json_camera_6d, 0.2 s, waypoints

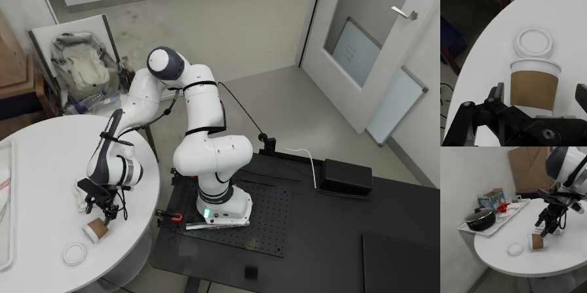R -486 289 1226, -41 89 22, -83 -46 32, 89. Camera 1254, 1 -59 -80
{"arm": {"position": [-0.486, 0.289, 1.226], "rotation": [-0.382, 0.052, -0.923, -0.830, -0.458, 0.318], "gripper": 0.089}}

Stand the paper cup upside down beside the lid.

{"arm": {"position": [-0.475, 0.274, 1.231], "rotation": [-0.429, -0.029, -0.903, -0.761, -0.527, 0.378], "gripper": 0.089}}
